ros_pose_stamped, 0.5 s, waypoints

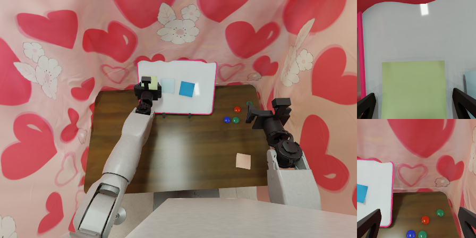R 445 -248 374, 94 0 -34, 1 -100 2, 89. L 676 211 153, 94 -1 -35, -3 -100 -6, 89. Base. Head 0 69. Camera 160 60 958, 37 0 -93, -1 -100 0
right_pose: {position: {x: 0.4446, y: -0.2483, z: 0.3742}, orientation: {x: 0.820, y: 0.007, z: 0.573, w: 0.005}}
right_gripper: {position: 0.0889}
left_pose: {position: {x: 0.6760, y: 0.2115, z: 0.1531}, orientation: {x: -0.822, y: 0.030, z: -0.568, w: 0.016}}
left_gripper: {position: 0.0890}
base: {forward: 0.0000, left: 0.0000, turn_left: 0.000}
head: {pan: 0.000, tilt: 1.199}

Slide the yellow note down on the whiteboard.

right_pose: {position: {x: 0.4446, y: -0.2482, z: 0.3741}, orientation: {x: 0.819, y: 0.007, z: 0.573, w: 0.005}}
left_pose: {position: {x: 0.6817, y: 0.2106, z: 0.1533}, orientation: {x: -0.820, y: 0.032, z: -0.572, w: 0.014}}
left_gripper: {position: 0.0833}
base: {forward: 0.0000, left: 0.0000, turn_left: 0.001}
